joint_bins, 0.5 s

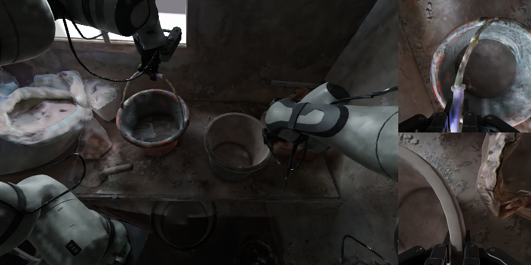R joints 19 1 -6 -139 20 150 -21, 510 -161 168, 16 20 -97, 30 -94 -14, 18. L joints -19 -13 18 -123 5 115 86, 510 310 355, 8 0 -100, -100 1 -8, 16. Camera -8 1 847, 56 14 -82, 30 -95 5

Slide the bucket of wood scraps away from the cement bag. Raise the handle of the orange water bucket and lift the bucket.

128 128 128 128 128 128 128 0 131 96 122 105 135 125 120 0
